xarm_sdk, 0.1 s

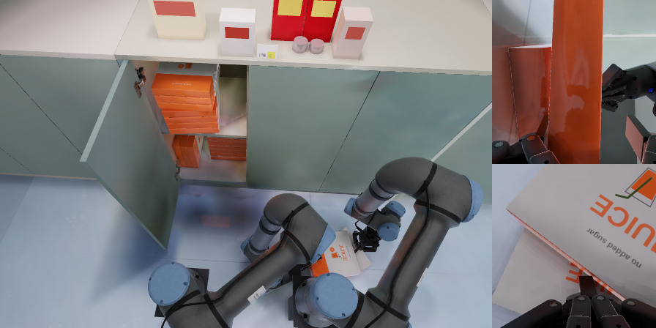R 276 -506 60, -38 32 -87, 64 77 0, 0. L 218 -313 77, 47 -87 -13, 6 -11 99, 70. Camera -111 7 1454, 51 3 -86, 7 -100 0
right.set_servo_cartesian([275.9, -505.8, 59.8, 179.7, -30.0, 140.7])
right.set_gripper_position(1)
left.set_servo_cartesian([218.0, -313.2, 76.6, 97.4, 0.1, 28.5])
left.set_gripper_position(681)

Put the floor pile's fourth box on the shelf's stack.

right.set_servo_cartesian([275.1, -508.1, 58.8, 179.8, -30.2, 140.6])
right.set_gripper_position(0)
left.set_servo_cartesian([221.3, -318.6, 79.6, 95.8, -0.1, 28.6])
left.set_gripper_position(675)
